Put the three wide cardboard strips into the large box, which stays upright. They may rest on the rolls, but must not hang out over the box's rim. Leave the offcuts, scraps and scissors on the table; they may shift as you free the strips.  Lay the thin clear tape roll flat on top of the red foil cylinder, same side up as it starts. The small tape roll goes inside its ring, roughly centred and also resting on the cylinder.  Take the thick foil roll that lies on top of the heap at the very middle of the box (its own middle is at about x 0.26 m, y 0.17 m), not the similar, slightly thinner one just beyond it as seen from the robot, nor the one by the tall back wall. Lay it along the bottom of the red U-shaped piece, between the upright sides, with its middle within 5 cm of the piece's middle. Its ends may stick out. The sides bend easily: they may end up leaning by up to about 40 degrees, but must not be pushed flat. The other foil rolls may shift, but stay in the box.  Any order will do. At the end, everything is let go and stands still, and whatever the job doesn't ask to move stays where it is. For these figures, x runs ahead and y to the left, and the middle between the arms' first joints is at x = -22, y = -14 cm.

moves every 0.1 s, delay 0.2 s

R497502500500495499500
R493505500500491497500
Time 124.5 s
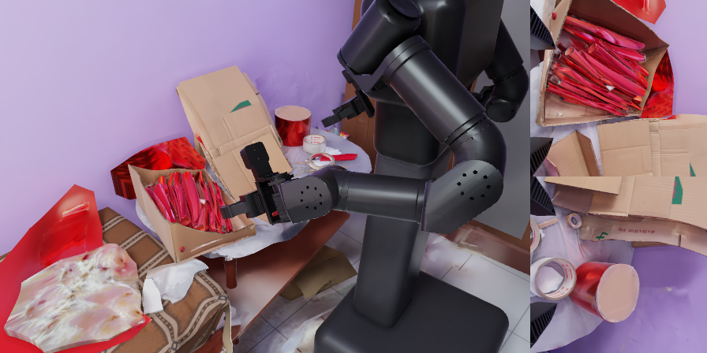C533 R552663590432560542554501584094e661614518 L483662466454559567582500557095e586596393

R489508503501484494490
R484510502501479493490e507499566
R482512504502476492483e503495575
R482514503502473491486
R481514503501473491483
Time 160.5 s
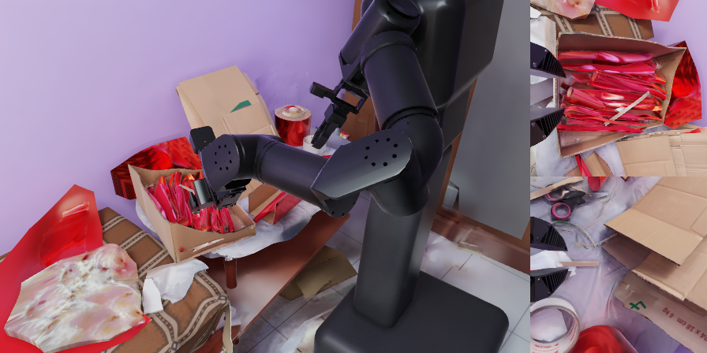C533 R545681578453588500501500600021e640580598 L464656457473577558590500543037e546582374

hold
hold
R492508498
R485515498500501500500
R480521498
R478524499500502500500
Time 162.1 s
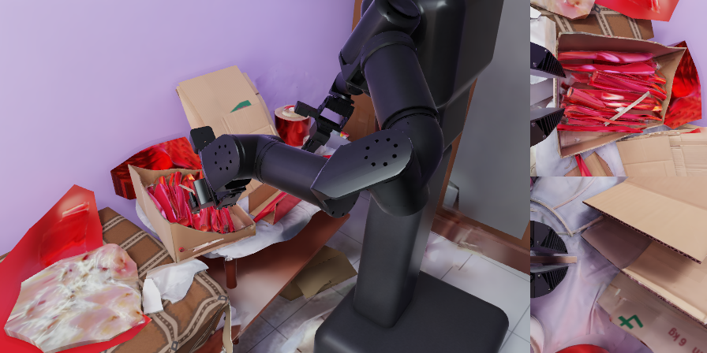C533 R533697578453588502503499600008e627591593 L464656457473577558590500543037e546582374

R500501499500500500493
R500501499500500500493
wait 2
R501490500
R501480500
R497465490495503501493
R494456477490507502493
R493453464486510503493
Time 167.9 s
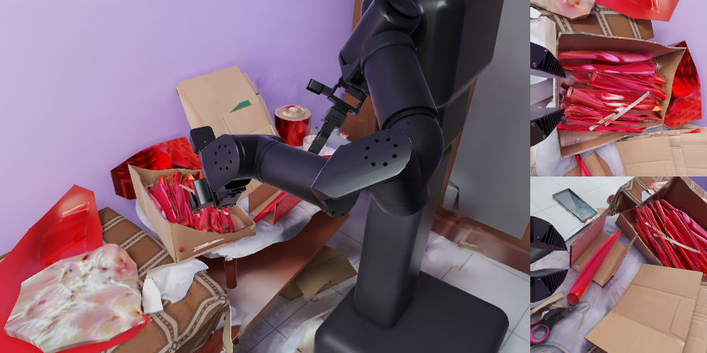C533 R542666540450576458489543590022e638580598 L464656457473577558590500543037e546582374

R541522528519479502500
R537527526519480502500
R530527520516482502500
R526525517513485502500
R518519512509490501500
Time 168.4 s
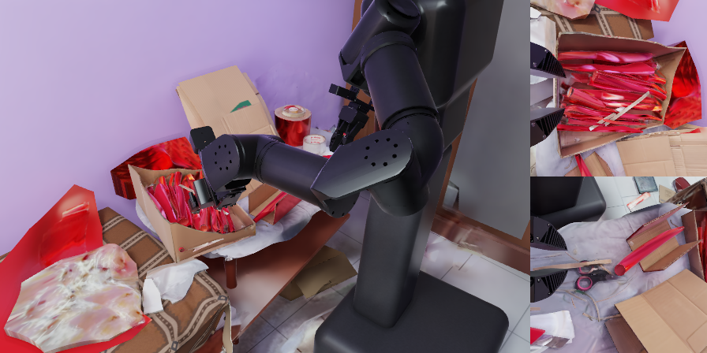C533 R561676554459586469453509588022e648572599 L464656457473577558590500543037e546582374

R516515508506493500500
R507507504503496500500
R505503501
R502501500
hold
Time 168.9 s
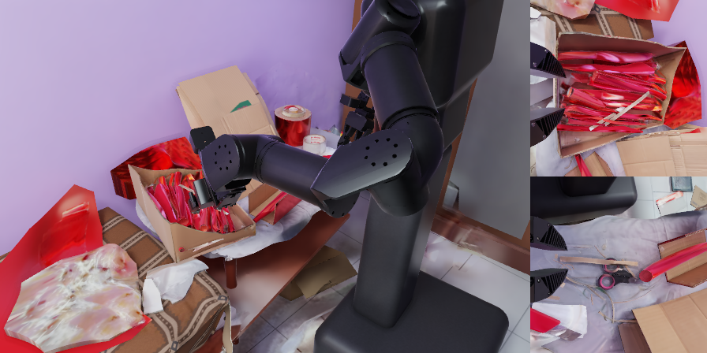C533 R566682558461588473443499582022e649573598 L464656457473577558590500543037e546582374

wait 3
R494508496500502500500
R488515491500504500500
R483520487500505500500
R480523487500505500500
R484519490500503500500
R490514494500502500500
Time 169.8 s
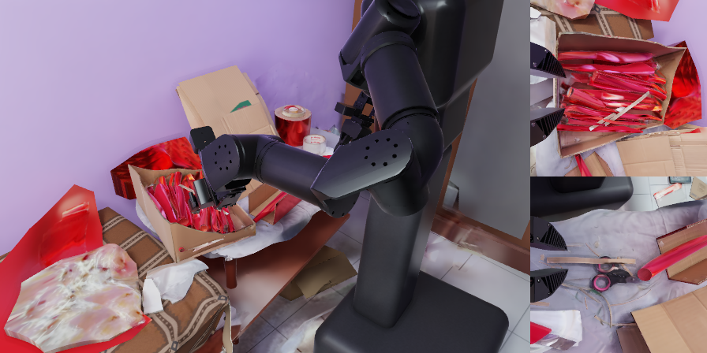C533 R560689554459588476449500586022e644579597 L464656457473577558590500543037e546582374

R493511498
R494510497
R494509498
R494509498
R496505500501500501478
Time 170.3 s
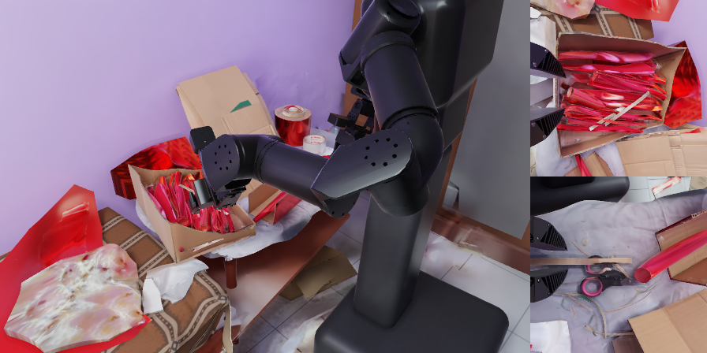C533 R557696551459588477450500587022e638585596 L464656457473577558590500543037e546582374

R498502500501500501478
R499500500500500500486
R499500499500500500492
R499500499500500500492
R499500500500500500492
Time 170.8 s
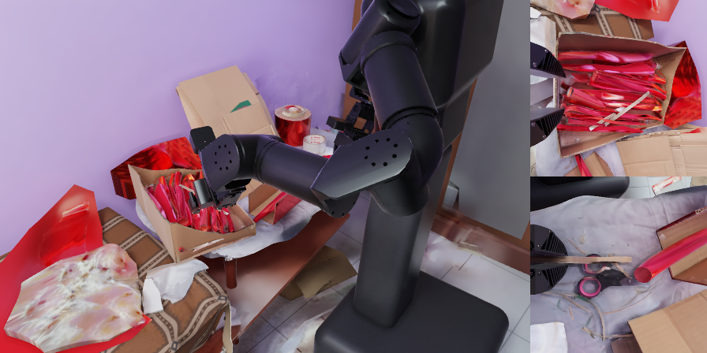C533 R556697551459588477450499587009e637586595 L464656457473577558590500543037e546582374

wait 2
R499493493
R498485486
R495478478
R494477475
R484473474496502501492
R474469476492504501492
R460462481486512500492
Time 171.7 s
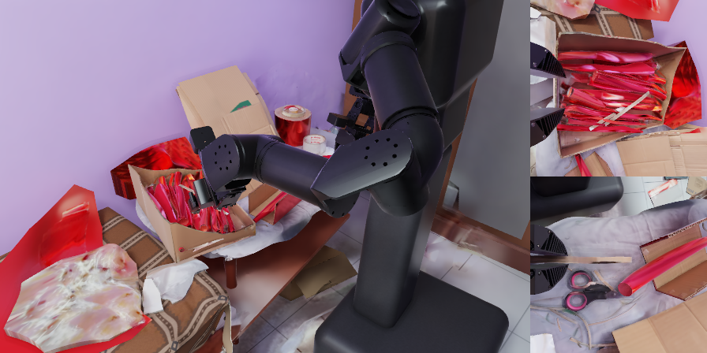C533 R555688540460588476452502588009e635587595 L464656457473577558590500543037e546582374

R453458481482519499492
R448461483481522500492e489516491
R450467480480522499492e490521487
R455477481479523498492
R457483483480523499492
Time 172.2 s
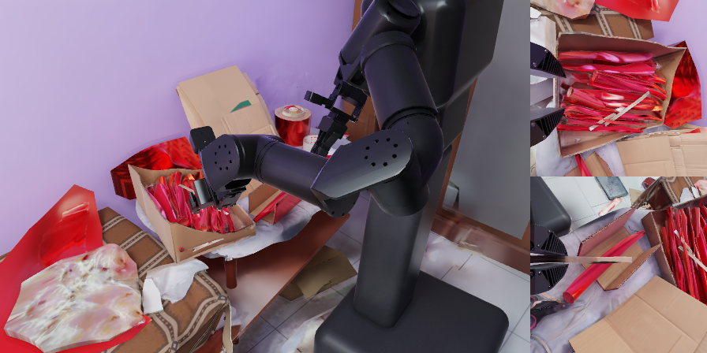C533 R533669529452579462482533593009e629592593 L464656457473577558590500543037e546582374

R460490483480522498492
R459491480479522498492
R459494481480523497492
R460496480480522497492
R456500476481520498492e486532458
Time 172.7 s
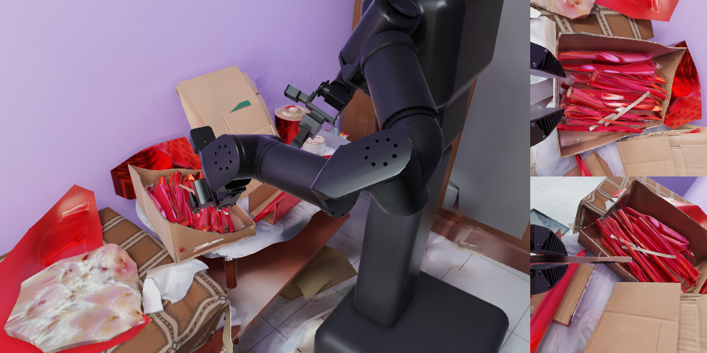C533 R511663520438566458519565573009e622604581 L464656457473577558590500543037e546582374

R453503474483519498492e480532452
R449508470484517498492
R446513468486514498492
R450516470489513498492
R456517474490512498492
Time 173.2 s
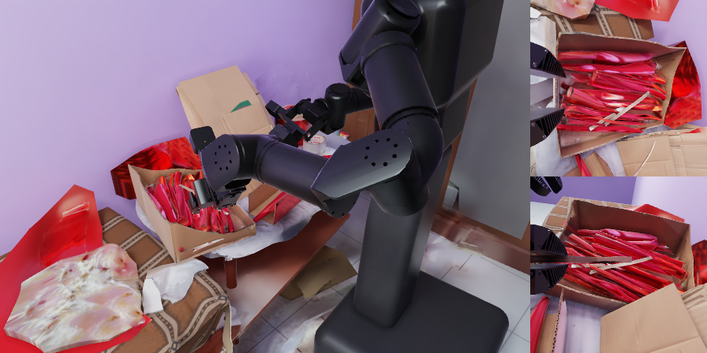C533 R485664505426555460539582541009e610616561 L464656457473577558590500543037e546582374

R469524481494507499492
R478530489498503499492
R486529496
R490522497
R495513500502499500516
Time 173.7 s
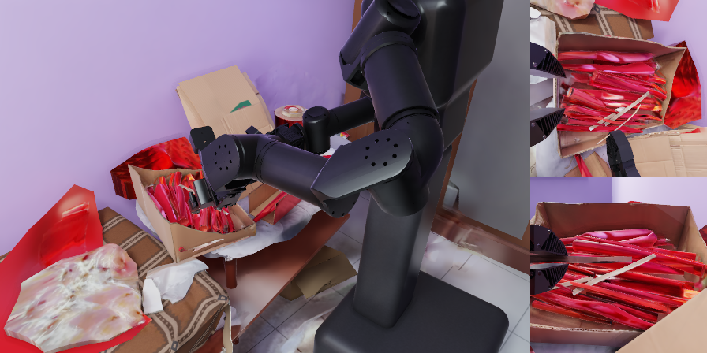C533 R470675495422551463544586526009e594617546 L464656457473577558590500543037e546582374

R500508504505498500516
R501504503502500500513
R500501502501500500506
hold
hold
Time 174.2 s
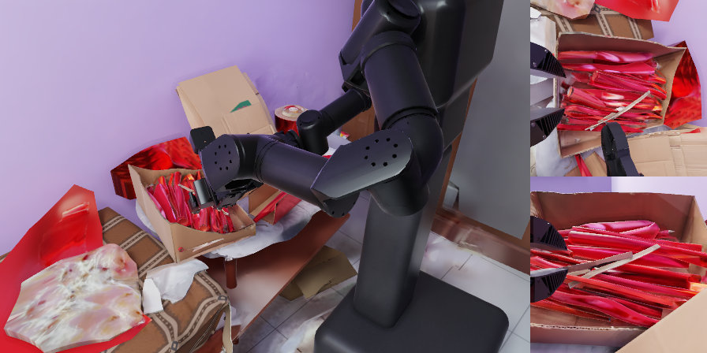C533 R468679495423552464544585528023e586611551 L464656457473577558590500543037e546582374

hold
hold
hold
hold
hold
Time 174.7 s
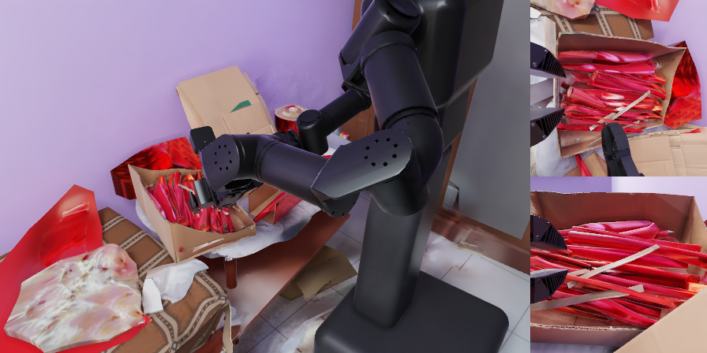C533 R468678495423552464544585528024e586611551 L464656457473577558590500543037e546582374

hold
hold
hold
R507488503
R514476506
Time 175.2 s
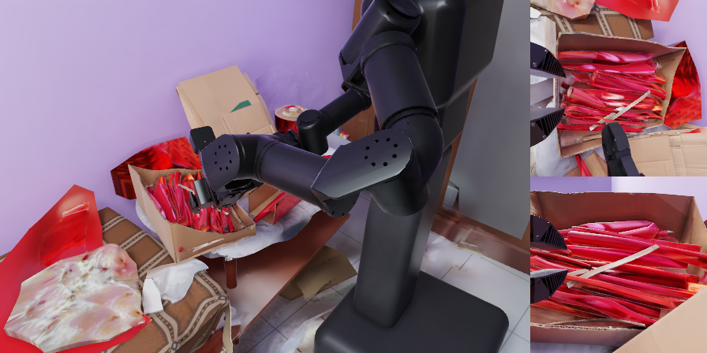C533 R468678495423552464544585528024e589611554 L464656457473577558590500543037e546582374

R527465516499500501505
R539459523499500501505
R542467528499500501508
R540473526498499501507
R530484521499500500507
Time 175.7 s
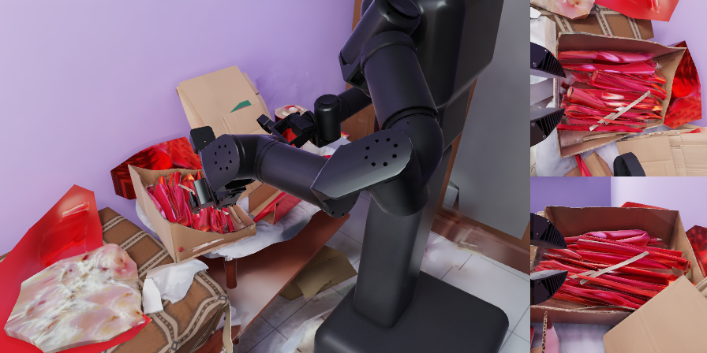C533 R484664505423553464545585529028e601611567 L464656457473577558590500543037e546582374

R520488514e526499511
R510493505e515502502
R503498502
hold
hold
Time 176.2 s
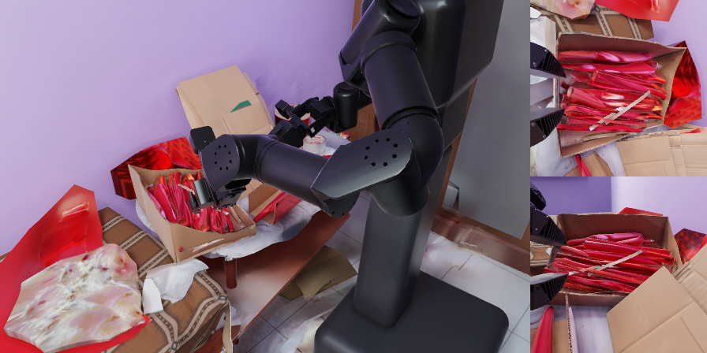C533 R493660512423553464545585528034e615609575 L464656457473577558590500543037e545583375

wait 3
R508498506 L503504510498500499500
R515498513 L505508520496499498500
R527499524 L510512538494500496489
R536497530 L513516549492499495489
R542497535 L514517559491500495482
R542495535e547479517 L514518563491500495488
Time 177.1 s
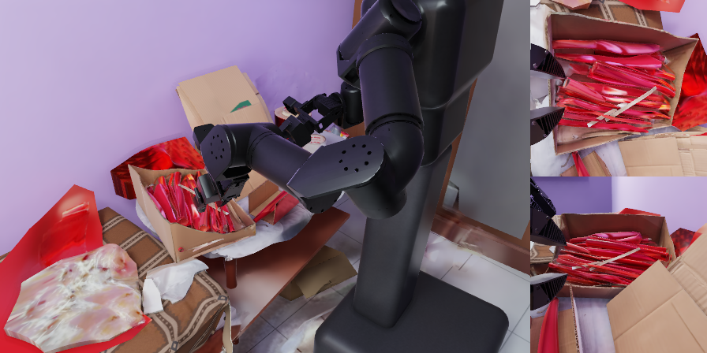C533 R504659520423552464544585528034e624605580 L468662468475584549589500546029e536590383

R537496530e541481512 L512517564491499495485
R531497526 L513516565492499495489
R522498518 L511512558494500495490e471526566
R515499513 L509511548495500496495
R508499505 L502510529495499497493
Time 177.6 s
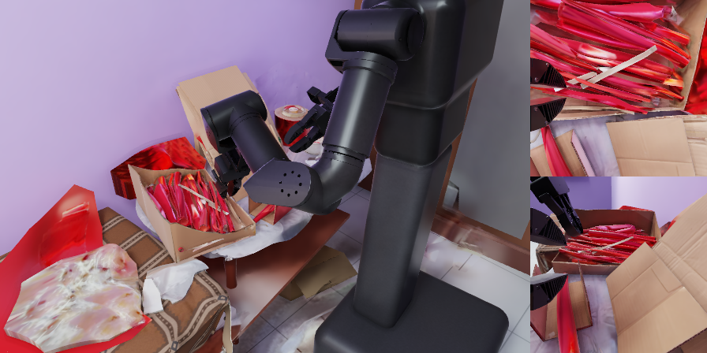C533 R521657534423553464545585528034e641596587 L477672497483593533588499548008e520610411

R503500502 L506508523496500497500e485500525
L501504510
L501502504
hold
hold
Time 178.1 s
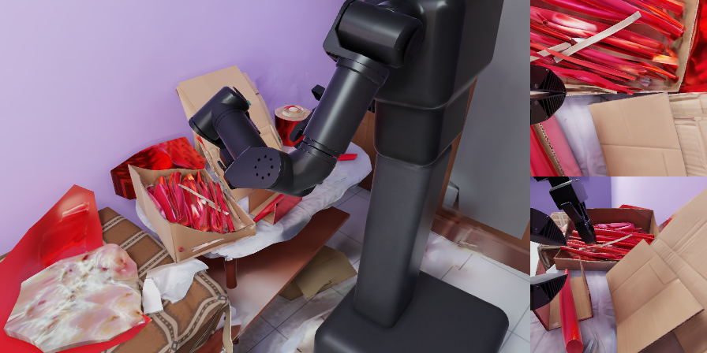C533 R523657536423552464545585528034e644594588 L477675506485595527587500549000e510611426

hold
L497506508496499498500
L494512517492498495500
L491516526489498492500
L487518528487498492500e467478561
L489514522490498495500
L492510513493499497500
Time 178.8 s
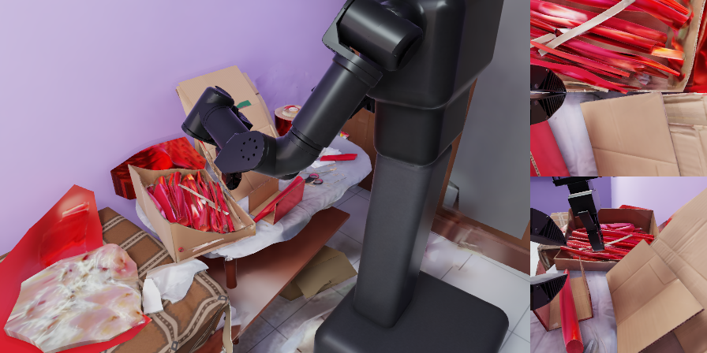C533 R523657536423552464545585528034e644594588 L475682514494599512586499552000e504608439

L497511506497500498500
L499510505e489489503
L499511502e489489498
L497511498
L496507497
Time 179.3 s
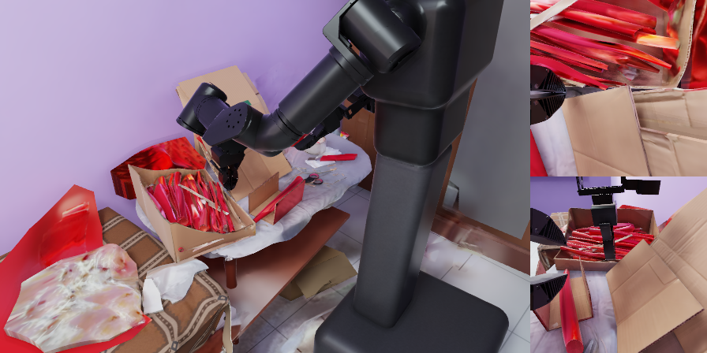C533 R523657536423552464545585528034e644594588 L473687519497600507585499553000e497602451

L494502496
L492501496e490489497
L492502496e489487496
L492504494
L494504495
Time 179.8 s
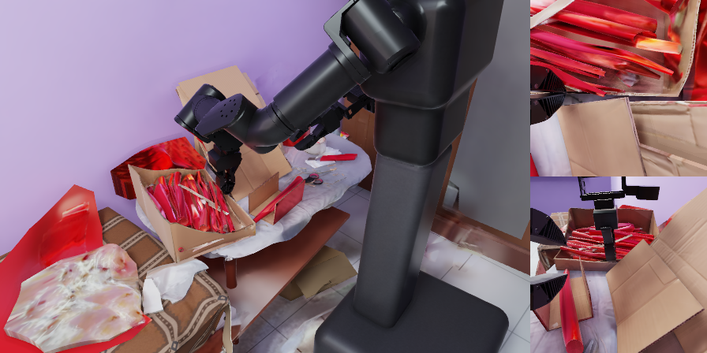C533 R523657536423552464545585528034e644594588 L470689517497600507585499553000e494599450

L497493495
L498482495
L505474492504499503514e494494470
L512471488508500505512e497494449
L516472476510501507526
